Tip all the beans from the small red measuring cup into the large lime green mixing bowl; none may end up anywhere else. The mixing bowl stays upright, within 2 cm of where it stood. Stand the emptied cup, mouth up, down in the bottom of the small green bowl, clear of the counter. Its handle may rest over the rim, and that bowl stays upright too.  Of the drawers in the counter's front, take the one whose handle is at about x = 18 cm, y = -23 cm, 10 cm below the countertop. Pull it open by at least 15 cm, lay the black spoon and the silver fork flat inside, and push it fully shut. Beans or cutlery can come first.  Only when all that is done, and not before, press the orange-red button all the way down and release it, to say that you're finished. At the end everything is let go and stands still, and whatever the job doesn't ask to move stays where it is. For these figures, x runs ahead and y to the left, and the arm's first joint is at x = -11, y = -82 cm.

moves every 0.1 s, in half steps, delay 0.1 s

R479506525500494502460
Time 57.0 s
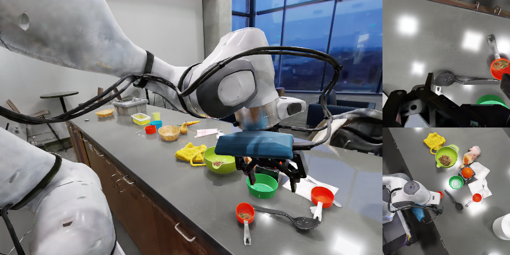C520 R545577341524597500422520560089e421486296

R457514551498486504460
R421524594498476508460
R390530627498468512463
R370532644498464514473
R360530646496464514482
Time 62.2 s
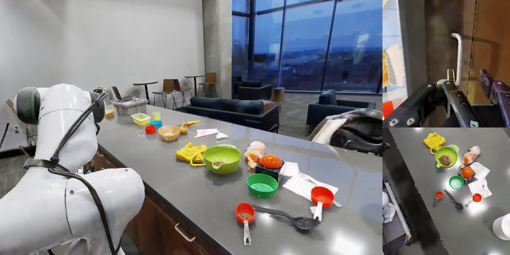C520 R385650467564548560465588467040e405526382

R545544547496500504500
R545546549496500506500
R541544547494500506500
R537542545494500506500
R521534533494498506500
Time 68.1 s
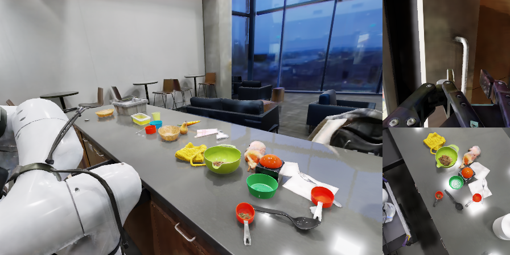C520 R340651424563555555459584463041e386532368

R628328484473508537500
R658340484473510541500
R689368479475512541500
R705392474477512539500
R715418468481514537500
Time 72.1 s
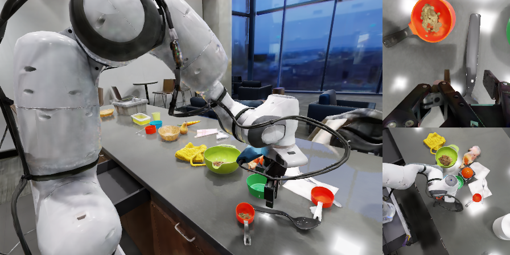C520 R560616374498600500557502582049e468487334

R520500493500510496500
R518502492500510496500
R516504492498508496500
R510506494
R506504496
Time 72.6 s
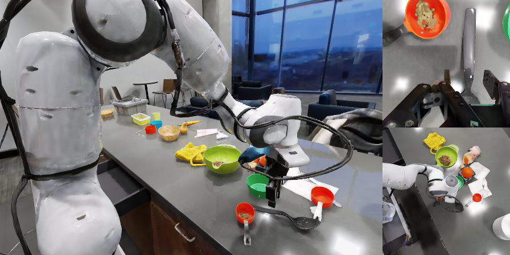C520 R562616374499600500560500580049e469487335

R504502498
hold
hold
hold
hold
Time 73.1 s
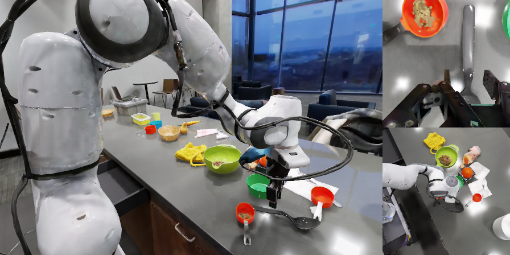C520 R563617374500600500561500579049e470487335

hold
hold
hold
R500522502
R504544504500498500500
R508564506
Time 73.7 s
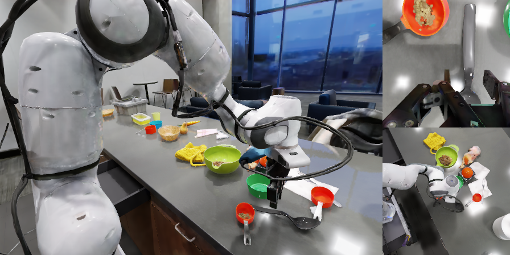C520 R563617374500600499561501579049e470488336

R510580508
R510584512504496502500
R510582514504496502500
R510558514506494502500
R510534512506496502500
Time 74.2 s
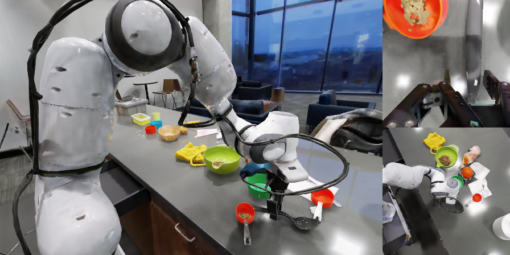C520 R564630374501600497561502579049e476492341

R506514510506496502460
R504502510506496502460
R502498510506496502460
R498500508506496502463
R498502506504496502473
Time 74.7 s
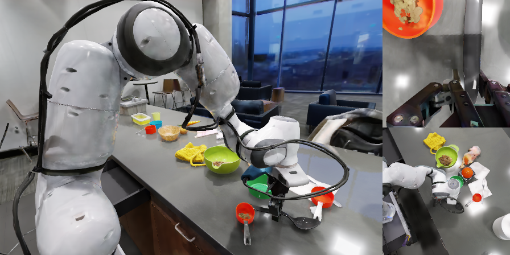C520 R565633375501600498560501580024e478494343

R498502502502498502480
R496502502502498502481
R496502502500500502481
R496502502
R496502500
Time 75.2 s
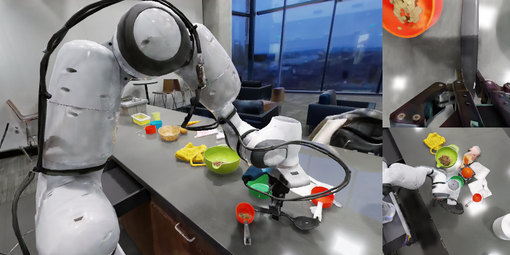C520 R565633375500600500559500581020e478494343

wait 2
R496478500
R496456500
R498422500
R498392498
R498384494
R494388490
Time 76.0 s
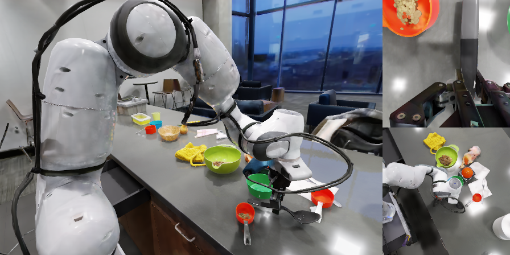C520 R566626377498600501558500581020e476492341

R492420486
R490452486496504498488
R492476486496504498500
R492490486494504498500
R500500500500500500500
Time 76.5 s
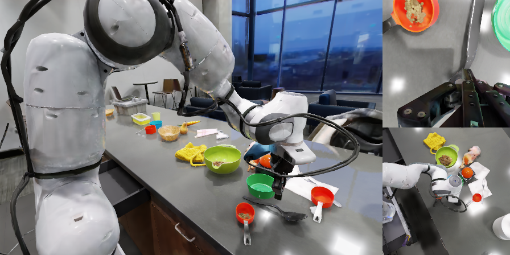C520 R566615377499600502558499581000e471488336

hold
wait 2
R498510510500504500540
R496518518498510500540
R493528524498514500538
R495532528498518498529
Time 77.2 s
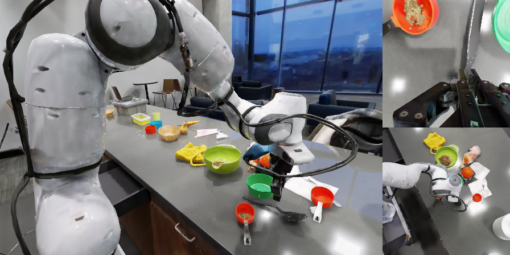C520 R565616378498600501559500581016e472489337

R499536528498518496520
R505538526498516496512
R507550522498514494500
R509560520500512494500
R512568514500510494500
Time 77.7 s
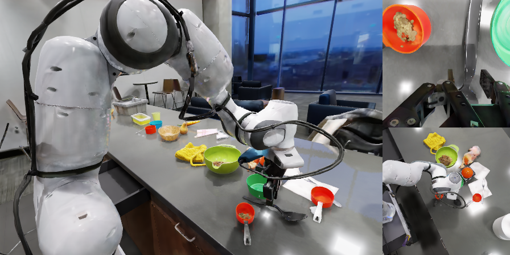C520 R563623381498600499564502576041e474491341

R510572510500508496500
R510552508502506496500
R510530510502506496500
R512510510502504496460
R512500512504504496460
